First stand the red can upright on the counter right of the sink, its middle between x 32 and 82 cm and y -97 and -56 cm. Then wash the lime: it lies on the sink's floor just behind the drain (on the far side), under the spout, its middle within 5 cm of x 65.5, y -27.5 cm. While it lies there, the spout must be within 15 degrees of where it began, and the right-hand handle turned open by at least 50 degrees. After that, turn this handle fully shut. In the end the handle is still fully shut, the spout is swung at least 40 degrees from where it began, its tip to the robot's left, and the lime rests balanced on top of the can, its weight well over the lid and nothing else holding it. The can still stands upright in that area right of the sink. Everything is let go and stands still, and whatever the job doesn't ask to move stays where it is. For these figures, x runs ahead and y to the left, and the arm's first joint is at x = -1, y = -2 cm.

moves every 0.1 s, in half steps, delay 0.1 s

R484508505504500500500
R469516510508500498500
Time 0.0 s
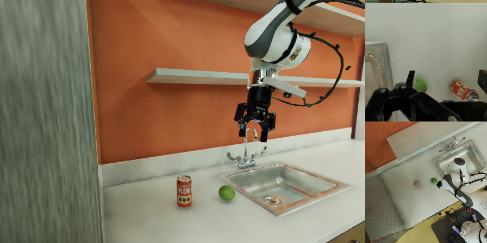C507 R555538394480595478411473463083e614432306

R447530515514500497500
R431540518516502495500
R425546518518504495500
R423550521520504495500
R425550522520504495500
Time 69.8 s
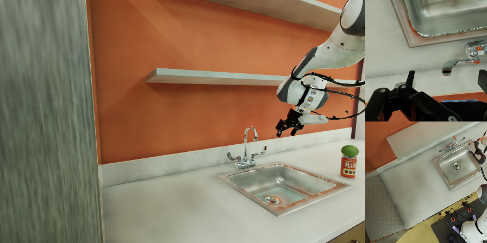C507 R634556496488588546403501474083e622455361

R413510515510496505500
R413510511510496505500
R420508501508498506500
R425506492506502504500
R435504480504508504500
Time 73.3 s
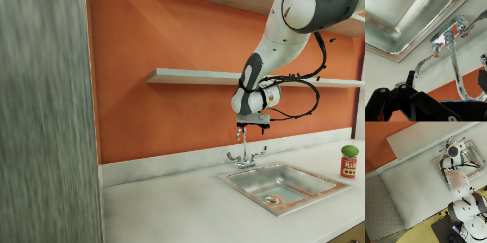C507 R589548483522584549409500541083e575452344

R500502504
R500502504
R502502504
R502500504
R502500504
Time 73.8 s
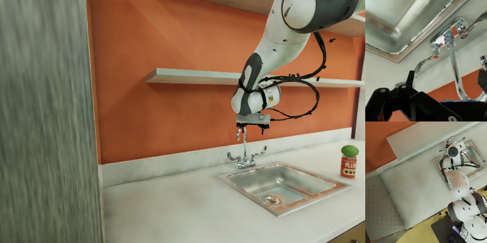C507 R589549483522584549409500541083e575452344

R502500504
R500500504
hold
R498500504
R498500504
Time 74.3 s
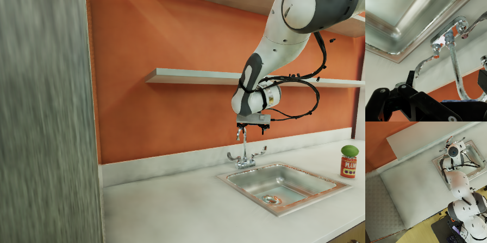C507 R589549483522584549409500541083e575452344

R500500504
R500500504
R500498504
R500498504
R500498504
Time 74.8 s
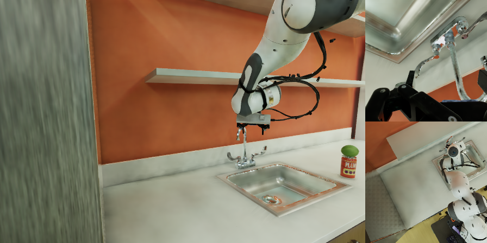C507 R589549483522584549409500541083e575452344

R500498504
done
